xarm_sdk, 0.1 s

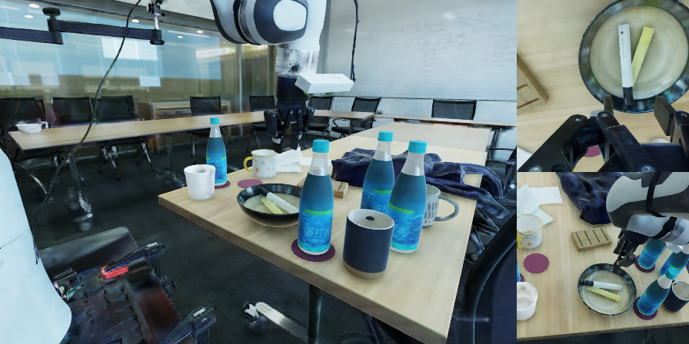R 544 77 188, 5 15 -99, -100 3 -4, 47. Camera 91 -380 325, 60 74 -30, 78 -62 0
arm.set_servo_cartesian([544.3, 76.8, 188.0, -177.6, 8.9, -91.2])
arm.set_gripper_position(443)

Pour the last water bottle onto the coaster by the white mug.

arm.set_servo_cartesian([554.5, 20.5, 228.6, -176.2, 18.1, -99.8])
arm.set_gripper_position(819)
